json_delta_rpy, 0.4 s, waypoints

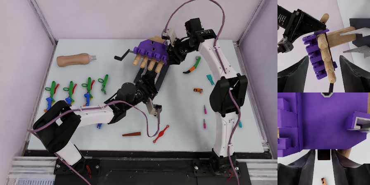R 472 -114 180, 25 65 -71, 93 -38 -2, 30. L 347 -20 193, 63 -75 -20, -1 25 -97, 59. Camera -174 18 958, 51 2 -86, 2 -100 -1

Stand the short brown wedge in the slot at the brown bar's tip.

{"right": {"position": {"x": -3.2, "y": -9.2, "z": 45.9}, "rotation": {"roll": 0.3, "pitch": -0.8, "yaw": -0.1}}, "left": {"position": {"x": 23.1, "y": 63.3, "z": 13.4}, "rotation": {"roll": -8.6, "pitch": 17.2, "yaw": 10.8}, "grip": 0.70}}
